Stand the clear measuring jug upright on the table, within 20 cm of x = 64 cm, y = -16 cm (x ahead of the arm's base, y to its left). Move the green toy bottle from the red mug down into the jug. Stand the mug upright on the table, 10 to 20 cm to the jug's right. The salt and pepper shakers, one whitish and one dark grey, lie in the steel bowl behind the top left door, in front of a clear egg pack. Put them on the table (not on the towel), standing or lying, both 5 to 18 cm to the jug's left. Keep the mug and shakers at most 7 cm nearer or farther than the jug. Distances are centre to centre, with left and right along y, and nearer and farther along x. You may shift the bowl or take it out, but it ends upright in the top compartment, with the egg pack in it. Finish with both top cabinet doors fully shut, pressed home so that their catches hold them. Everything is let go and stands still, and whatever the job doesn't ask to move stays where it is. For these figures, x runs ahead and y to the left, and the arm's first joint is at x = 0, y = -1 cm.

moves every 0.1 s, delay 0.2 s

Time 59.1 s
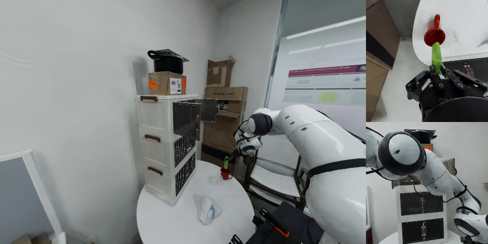C516 R599656476448574543435499424024e602531366

R457492477502498499490
R457491476502498499490
R468492480
R469496480502499499490
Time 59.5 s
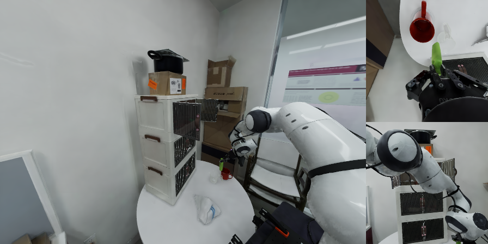C516 R585656471446574540439498421024e598528365

R469500479503498499490
R472501481503499499490
R481515486
R491527491
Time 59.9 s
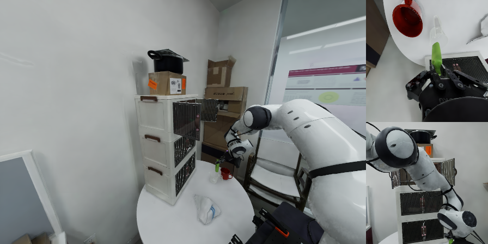C516 R574656466444574538442498419024e594525364

R498526496
R502535500
R503537504
R502537509503502499490
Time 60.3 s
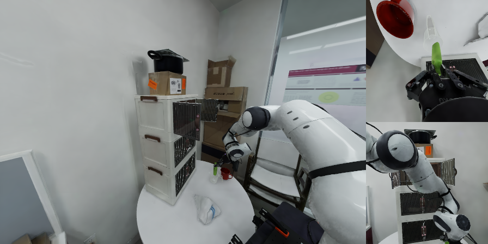C516 R570662462444574537443498418024e593526365

R502528511503502499490
R502525513503502500490
R503521513504502500490
R503519513504503500490
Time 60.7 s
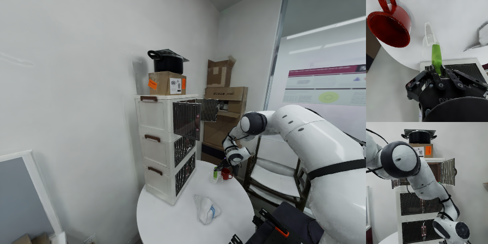C516 R570671460444575536444498417024e593532367

R503518512504503500490
R502516512503503500490
R502512511503503500490
R502511511503503500490
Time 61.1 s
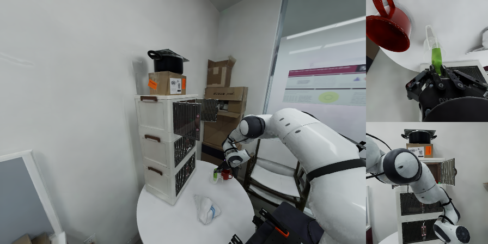C516 R570676460444575536444498417024e593537368

R503511511503503500490
R503513511503503500490
R503512510503503500490
R503509510503503500490
